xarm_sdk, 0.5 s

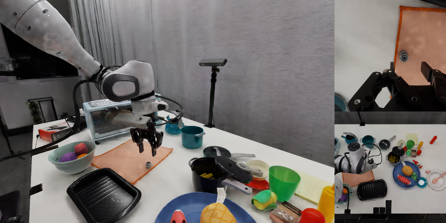R 628 23 70, -1 0 -100, -41 91 1, 56. Camera 352 -493 408, 57 77 -29, 79 -61 -5
arm.set_servo_cartesian([628.5, 22.8, 69.8, 179.6, -0.3, -155.7])
arm.set_gripper_position(539)

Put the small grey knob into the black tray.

arm.set_servo_cartesian([635.9, 26.9, 17.1, 179.4, 0.9, -155.3])
